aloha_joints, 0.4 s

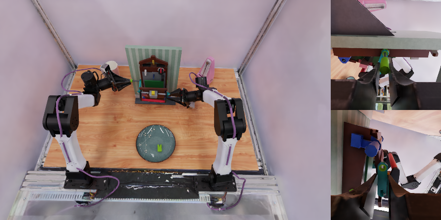R joints 8 119 78 -18 -61 109, 417 -83 137, 12 89 -44, -97 2 -23, 17. L joints 0 118 66 52 62 -90, 467 139 200, 48 -88 -1, 1 -1 100, 16. Camera -120 -49 917, 50 -1 -86, 1 -100 2
[0.003, 2.065, 1.157, 0.905, 1.075, -1.567, 0.18, 0.141, 2.073, 1.361, -0.321, -1.056, 1.907, 0.20]

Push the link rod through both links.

[0.003, 2.065, 1.157, 0.905, 1.075, -1.567, 0.00, 0.143, 2.007, 1.211, 0.124, -0.956, 1.822, 0.00]
